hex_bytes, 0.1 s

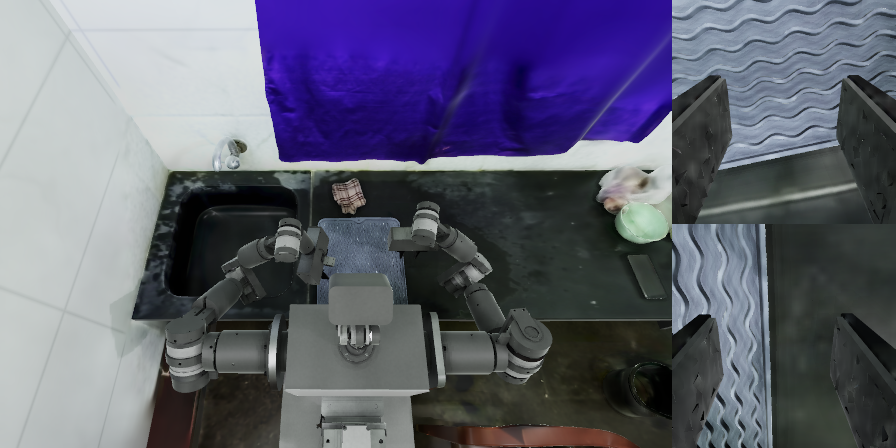R 237 1142 472, 0 100 0, 100 0 1, 39. L -40 1140 413, 28 96 -6, -19 -1 -98, 39. Camera 1208, -1 89 46, 100 1 0

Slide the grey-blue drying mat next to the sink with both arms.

7F88187BB8008008008D681E8267C17FE80A8008E5
